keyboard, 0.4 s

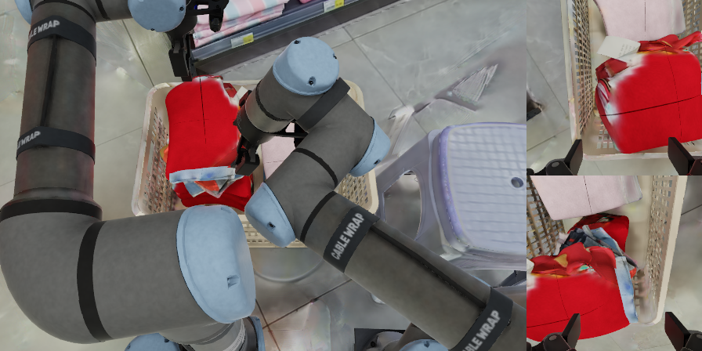R -59 660 350, -37 92 12, -4 11 -99, 88. L -165 642 540, 0 100 -3, 0 -3 -100, 88. Camera 1164, -1 92 40, 100 1 0

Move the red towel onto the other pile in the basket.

R> d7 f1 w12 i2 q8 l1 x40 L> a13 f1 s6 q8 x40
